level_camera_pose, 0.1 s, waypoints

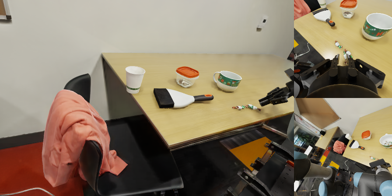R 623 357 715, -59 77 23, 40 3 92, 26. Camera 421, 8 51 86, 99 -16 0
R656589429441577523540503592026

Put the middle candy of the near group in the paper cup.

R660594431433572517526501597026
